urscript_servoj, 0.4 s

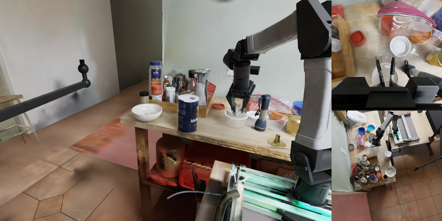R joints -25 101 81 -53 19 46, 317 -177 83, 11 -41 -90, -96 -28 1, 37. Camera -39 482 363, 73 -57 -38, -62 -79 0
servoj([-0.4386, 1.7638, 1.4073, -0.9199, 0.3328, 0.7969])
rq_move(126)

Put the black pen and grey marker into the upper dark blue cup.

servoj([-0.4386, 1.7638, 1.4073, -0.9191, 0.3321, 0.7969])
rq_move(130)
